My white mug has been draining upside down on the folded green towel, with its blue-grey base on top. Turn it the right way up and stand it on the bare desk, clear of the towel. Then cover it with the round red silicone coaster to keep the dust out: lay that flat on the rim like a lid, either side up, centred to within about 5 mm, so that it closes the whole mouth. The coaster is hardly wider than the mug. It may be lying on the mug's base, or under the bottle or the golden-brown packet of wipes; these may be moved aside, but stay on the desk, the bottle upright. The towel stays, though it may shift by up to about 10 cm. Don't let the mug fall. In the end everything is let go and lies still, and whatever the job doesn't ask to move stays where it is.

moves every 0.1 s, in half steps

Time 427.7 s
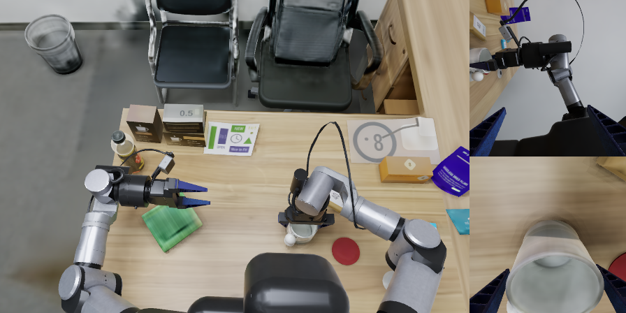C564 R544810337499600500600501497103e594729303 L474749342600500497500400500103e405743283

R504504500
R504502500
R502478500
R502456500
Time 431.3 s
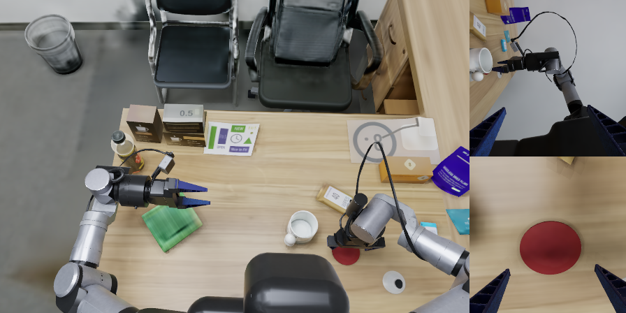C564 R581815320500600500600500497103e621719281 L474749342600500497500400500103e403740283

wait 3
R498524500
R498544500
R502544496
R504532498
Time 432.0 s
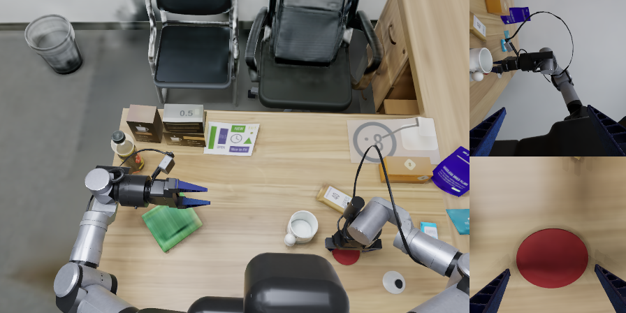C564 R581822321500600500600500497103e619723281 L474749342600500497500400500103e403740283

R502522500
R500518500
R500508500500500500460
R500504498500500500460
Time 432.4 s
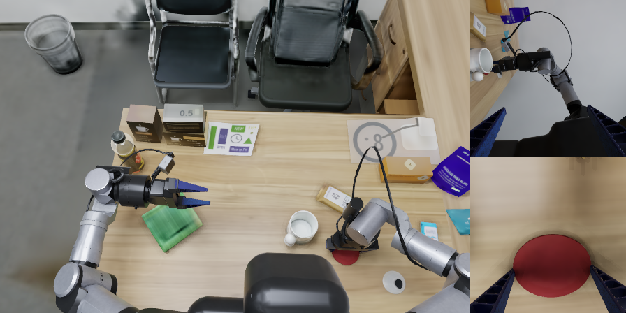C564 R581824321500600501600500497091e619724281 L474749342600500497500400500103e403740283

R502502496498500500460
R502500498500500500460
R502498498500500500460
R502478498
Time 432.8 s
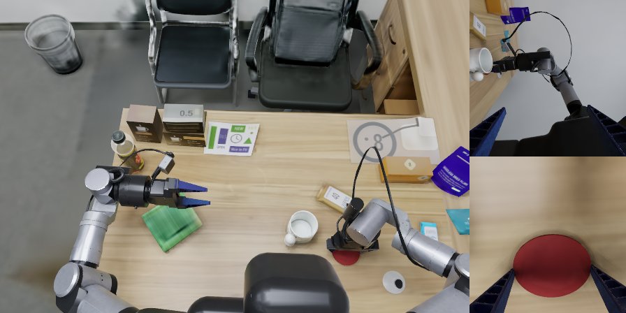C564 R581824320500600500600500498091e619723281 L474749342600500497500400500103e403740283

R500456498
R490420510
R481398515
R463396526
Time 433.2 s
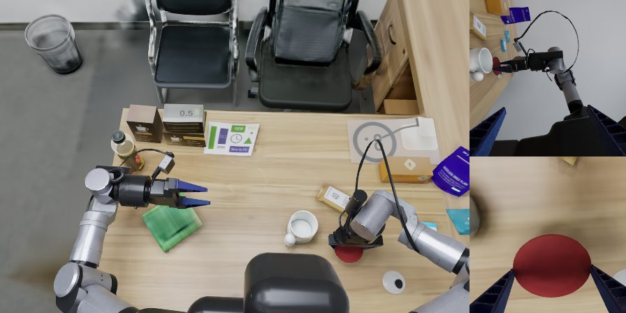C564 R579808321500600499600500497091e620717283 L474749342600500497500400500103e403740283

R451404528
R432418535e470500543
R420432542e455510556
R422456540
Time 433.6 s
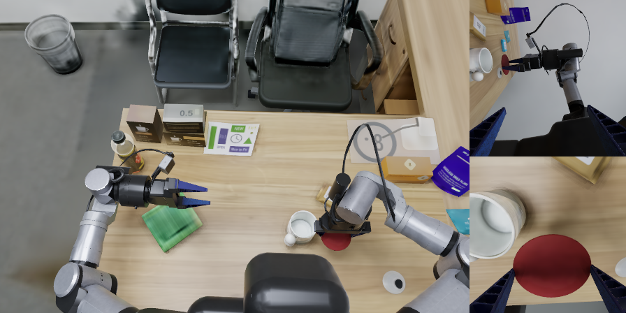C564 R565793327500600500600500498091e614716291 L474749342600500497500400500103e403740283

R434476537
R441486531
R465490520
R473494517
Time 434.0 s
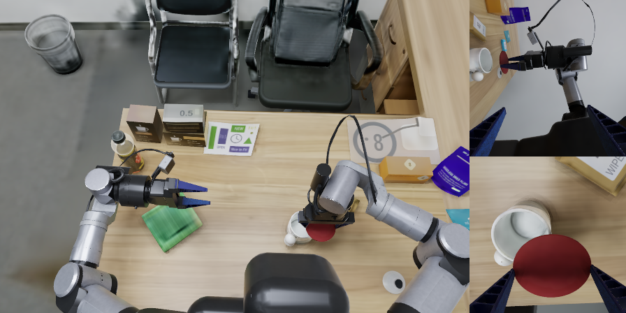C564 R554791332499600500600501498091e606717299 L474749342600500497500400500103e403740283

R471496517e473486523
R469494515e475482523
R479494513
R480498511
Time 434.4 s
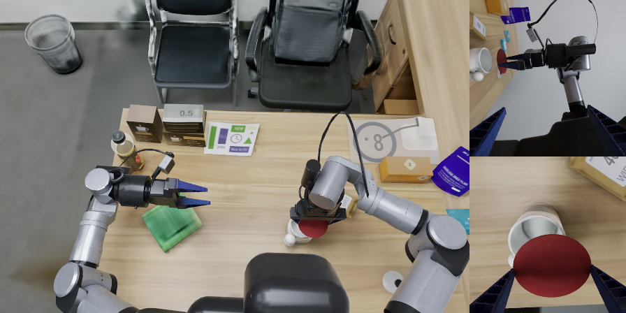C564 R549790335499600500600501498091e601715303 L474749342600500497500400500103e403740283

R484498509
R488496507
R490496508e490484510
R488496509e488482511
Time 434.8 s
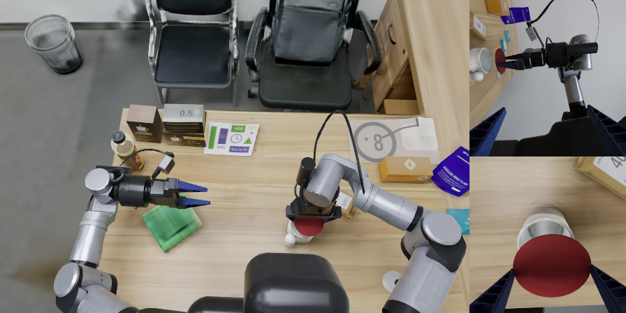C564 R546790336499600500600501498091e599715305 L474749342600500497500400500103e403740283

R490496508
R490498504
R496498502
hold
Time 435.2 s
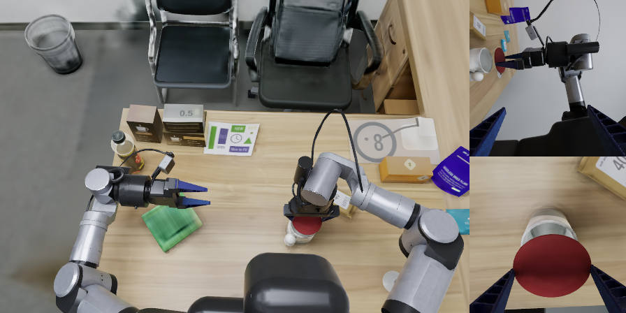C564 R545790337500600500600500498091e597714306 L474749342600500497500400500103e403740283

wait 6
R498524500
R498550500
R500552496
R500536496
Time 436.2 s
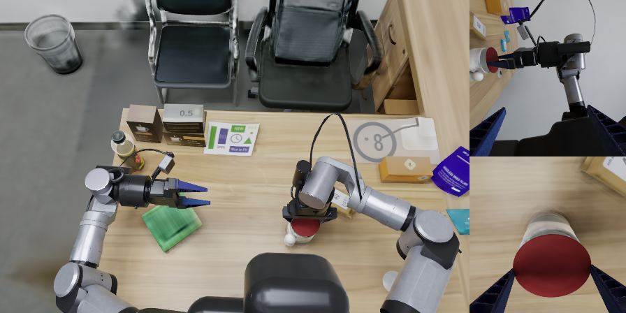C564 R545797337500600501600500497091e597717305 L474749342600500497500400500103e403740283

R498524498
R500522496
R500516498
R500514498
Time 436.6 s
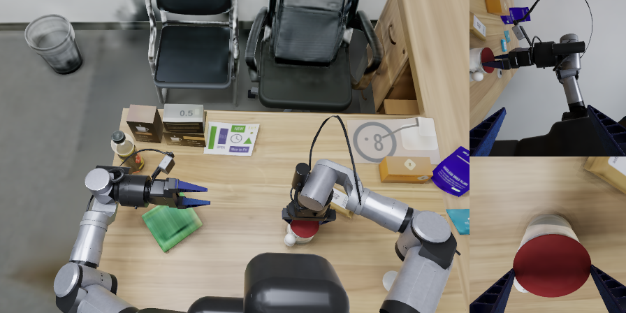C564 R545801337500600500600500497091e596719305 L474749342600500497500400500103e403740283

R498508498500500500514
R500506498500500500514
R498504498500500500511
R498502498
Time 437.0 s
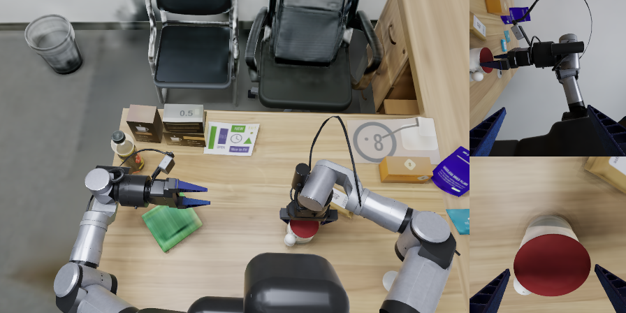C564 R545801337500600501600500497103e596719305 L474749342600500497500400500103e403740283

hold
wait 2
R500480498
R500456498
R498424504
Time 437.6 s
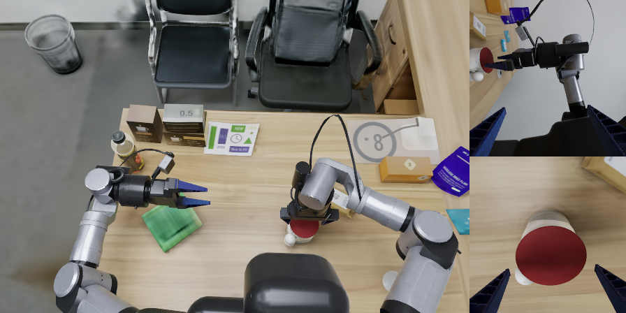C564 R545796336500600499600500497103e597717305 L474749342600500497500400500103e403740283

R498408506
R496440506
R496480504
hold
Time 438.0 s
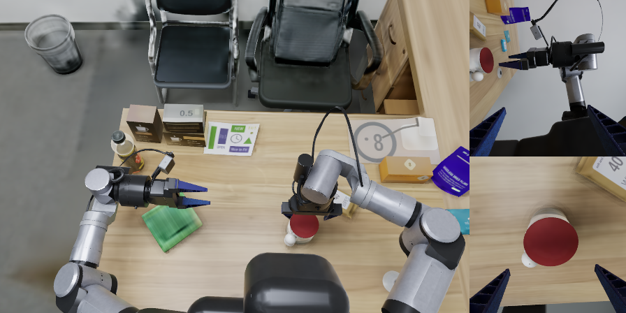C564 R545786337500600500600500497103e597712306 L474749342600500497500400500103e403740283

hold
hold
hold
hold
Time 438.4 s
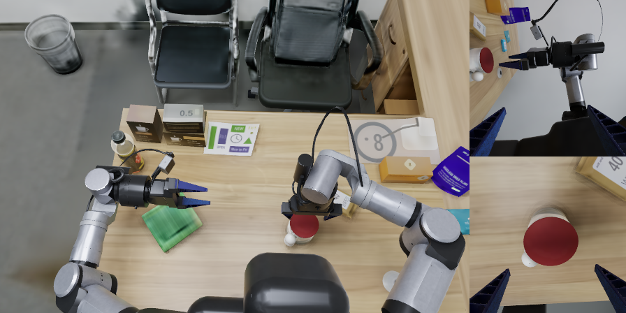C564 R545786337500600500600500497103e597712306 L474749342600500497500400500103e403740283

hold
hold
hold
hold
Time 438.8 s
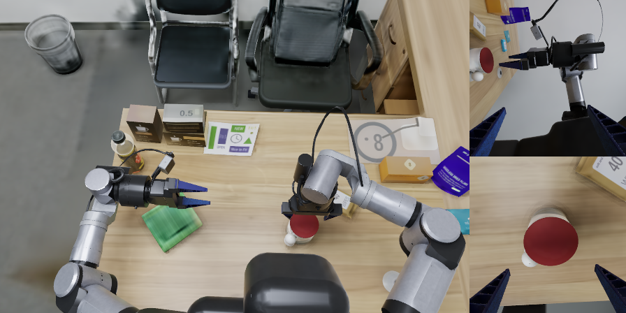C564 R545786337500600500600500497103e597712306 L474749342600500497500400500103e403740283

hold
hold
hold
hold
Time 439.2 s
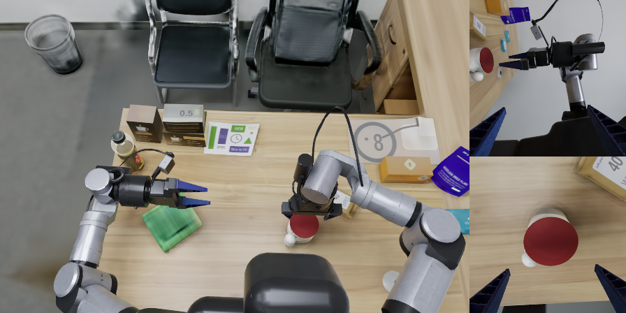C564 R545786337500600500600500497103e597712306 L474749342600500497500400500103e403740283

done
